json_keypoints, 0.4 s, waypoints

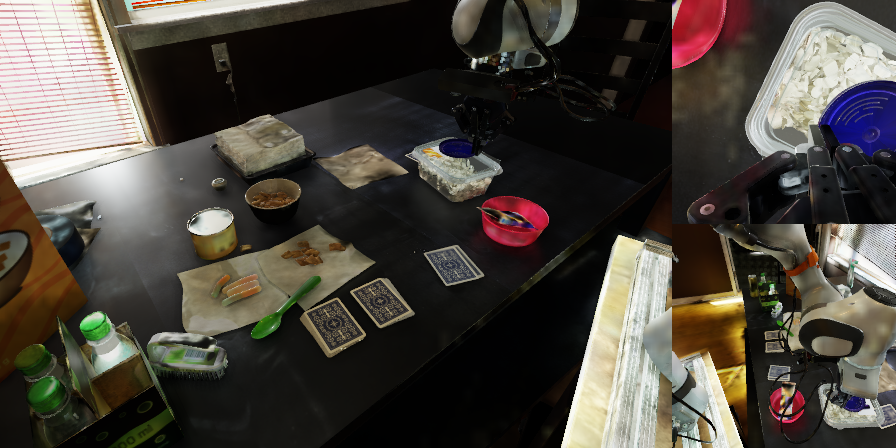R 411 -290 105, -2 -1 -100, 100 -9 -1, 4. Camera 209 495 486, 48 -64 -60, -82 -58 -3
{"arm": {"points": [413.1, -288.3, 225.0, 399.5, -288.6, 105.2, 423.0, -290.6, 104.8]}}

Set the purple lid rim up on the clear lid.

{"arm": {"points": [415.4, -288.8, 209.2, 405.2, -288.1, 89.2, 425.3, -289.9, 89.2]}}
